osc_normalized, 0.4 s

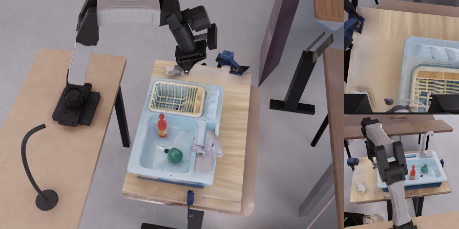R 395 113 126, 38 4 -93, 10 -100 0, 24. Camera 515 -785 1109, -11 57 -81, 98 18 0

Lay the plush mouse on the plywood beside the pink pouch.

[0.123, 0.303, -0.145, -0.004, 0.004, 0.001, 0.51]
